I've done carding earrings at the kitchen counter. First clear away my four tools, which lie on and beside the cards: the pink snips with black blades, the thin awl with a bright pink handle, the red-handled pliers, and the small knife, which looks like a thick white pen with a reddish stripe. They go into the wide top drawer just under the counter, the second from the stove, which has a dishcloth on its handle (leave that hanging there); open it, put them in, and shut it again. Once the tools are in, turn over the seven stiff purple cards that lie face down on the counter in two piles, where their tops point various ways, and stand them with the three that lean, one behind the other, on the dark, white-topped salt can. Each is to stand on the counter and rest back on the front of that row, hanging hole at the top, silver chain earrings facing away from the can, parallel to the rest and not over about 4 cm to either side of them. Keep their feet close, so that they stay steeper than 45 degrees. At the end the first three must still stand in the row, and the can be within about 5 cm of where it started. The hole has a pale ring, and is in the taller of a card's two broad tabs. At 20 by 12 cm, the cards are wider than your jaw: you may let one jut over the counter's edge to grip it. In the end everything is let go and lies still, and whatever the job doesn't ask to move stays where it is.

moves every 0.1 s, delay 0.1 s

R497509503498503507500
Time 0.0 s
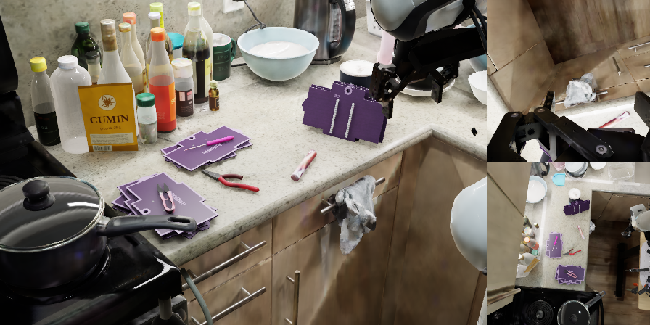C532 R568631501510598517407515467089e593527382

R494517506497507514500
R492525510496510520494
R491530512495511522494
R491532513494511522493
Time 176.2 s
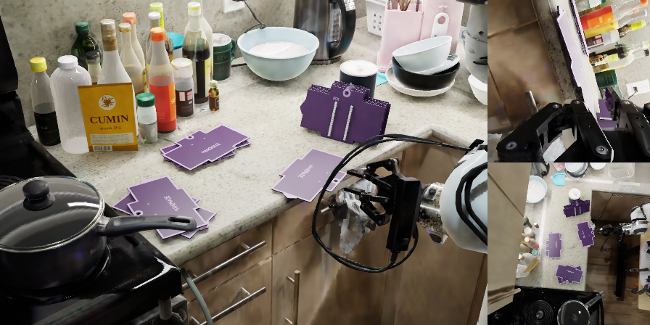C532 R549683530425511565509404526031e589558466

R502516505524485495500
R502516504524484495500
R502515504517489496500
R503514504511493498500
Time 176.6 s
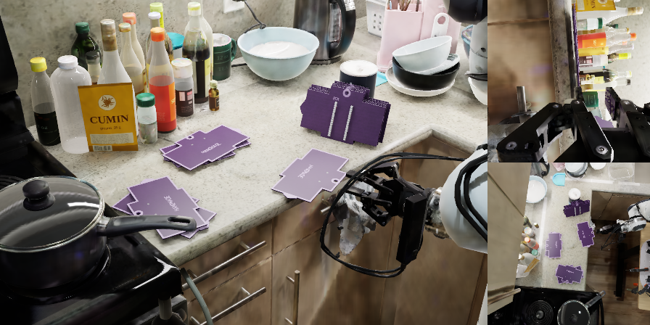C532 R548685530417502555501400505031e591565470

R502512503506496499500
R502510501504497500500
R503508501503498500500
R503508500
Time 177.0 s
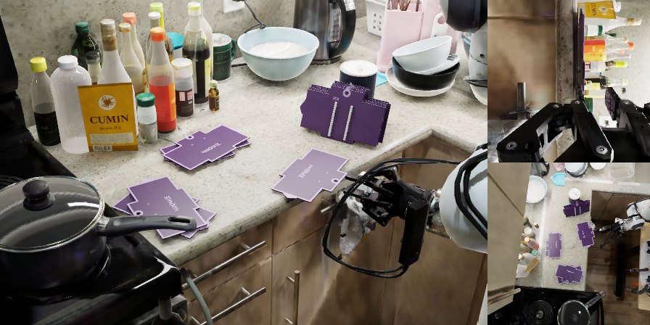C532 R548686531415501553500400501031e591569472

R503508500
R502507500
R501504500
hold
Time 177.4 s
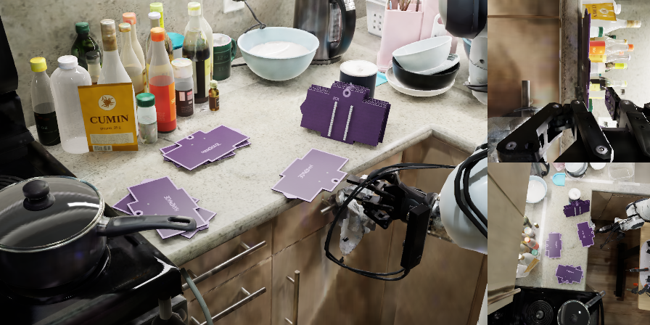C532 R549688531415500552500400500031e592571473

hold
R500497501
R500497500
R500498500
R500498500
R500498500
R500498500
R500498500
R500498500
R488498506
R477498513
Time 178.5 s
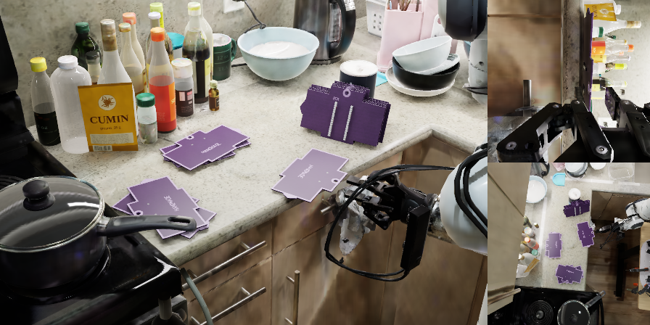C532 R549688531415499552500400499031e591572474

R477499513
R478502514
R482505514498502499500
R488506512497502499500
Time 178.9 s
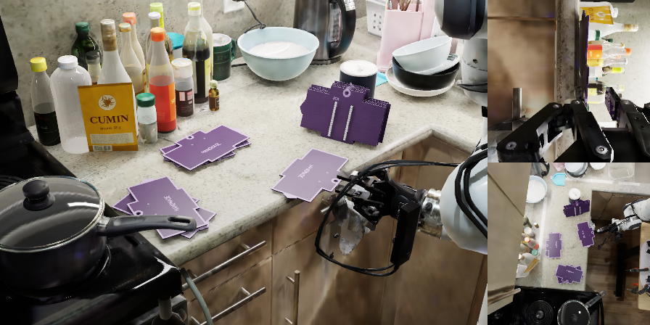C532 R543686533414498551501400497031e590571474

R492506510497502499500
R496507508497502499500
R497507507497503499500
R497507507497503499500
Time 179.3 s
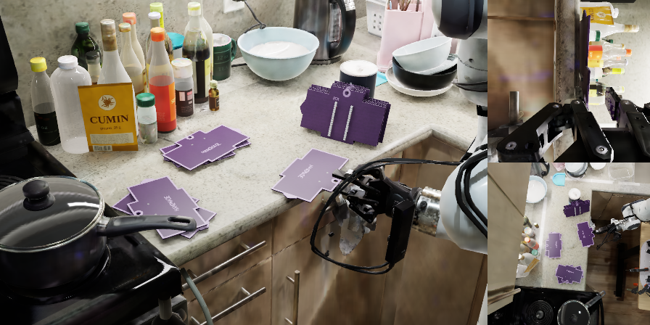C532 R542686534414498551501400497031e589571474

R497507507497503499500
R496505505497502499470
R496504504498501500470
R497502502499500500474
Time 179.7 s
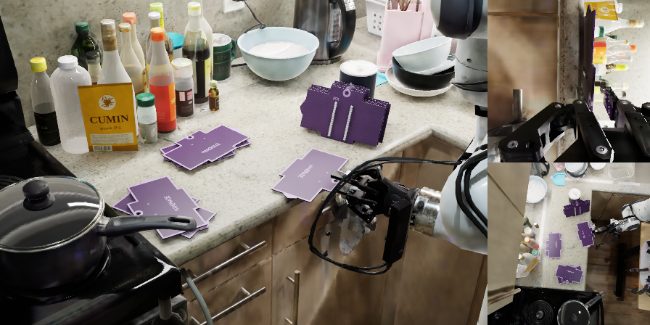C532 R541687535415500553500400500017e589571474

R499500501500500500484
R500500501500500500494
hold
R501479500
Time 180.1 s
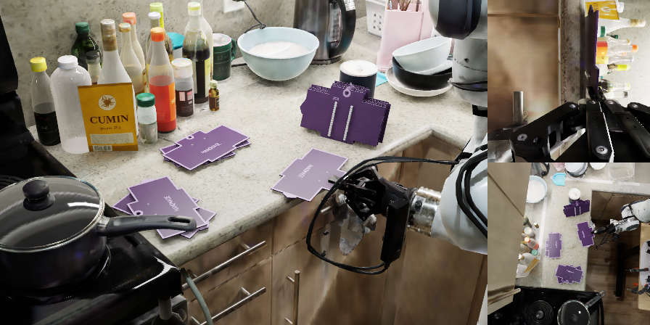C532 R541688536415500553500400500003e588570473

R501458500
R501460499
R501468496
R500481492
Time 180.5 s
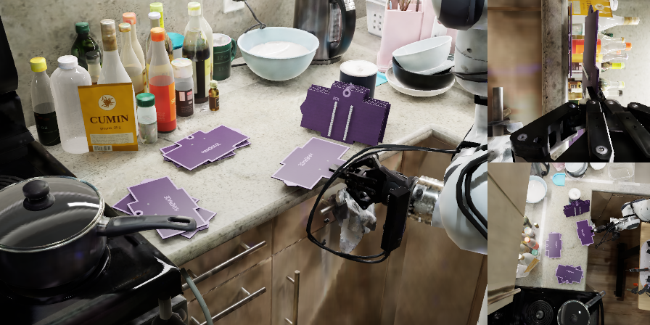C532 R541679538415499553501400499003e588566471

R500491490
R499496490
R500498492
R500497495
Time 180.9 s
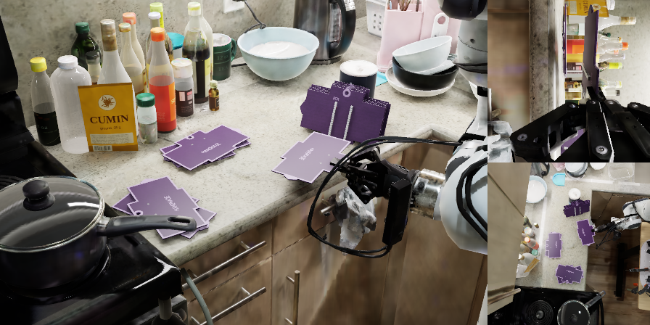C532 R541678536416500554501400501003e588563469

R500497498
R500497500
hold
hold
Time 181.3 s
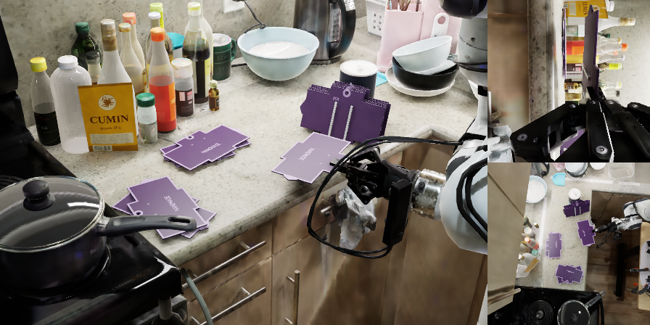C532 R541677536415500553501400501003e588562469

hold
hold
hold
hold
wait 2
